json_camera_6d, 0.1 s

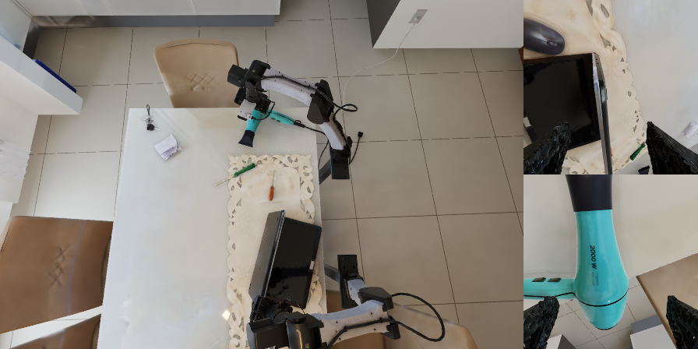R -42 -289 1102, -8 22 97, -93 -38 1, 94. L 7 409 792, -33 17 93, -89 -38 -25, 68. Camera 1143, 0 -24 -97
{"right": {"position": [-0.042, -0.289, 1.102], "rotation": [-0.367, 0.899, -0.238, -0.926, -0.377, 0.007], "gripper": 0.094}, "left": {"position": [0.007, 0.409, 0.792], "rotation": [-0.311, 0.910, -0.273, -0.891, -0.379, -0.248], "gripper": 0.068}}

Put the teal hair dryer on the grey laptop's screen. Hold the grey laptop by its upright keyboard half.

{"right": {"position": [-0.038, -0.292, 1.111], "rotation": [-0.321, 0.920, -0.223, -0.947, -0.319, 0.049], "gripper": 0.094}, "left": {"position": [0.010, 0.404, 0.794], "rotation": [-0.264, 0.937, -0.230, -0.914, -0.320, -0.251], "gripper": 0.067}}
